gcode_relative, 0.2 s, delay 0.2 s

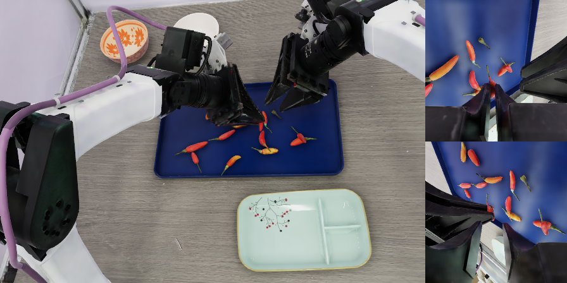R 398 45 91, 6 64 -76, -2 -76 -65, 28. L 380 87 66, 34 -61 -72, 1 -76 65, 7. Camera 0 0 704, 44 22 -87, 10 -97 -20

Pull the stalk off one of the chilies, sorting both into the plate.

T1 G91 G1 X6.6 Y7.7 Z-5.1
T2 G91 G1 X0.0 Y0.0 Z0.0 A0.0 B0.0 C0.0 S3.8
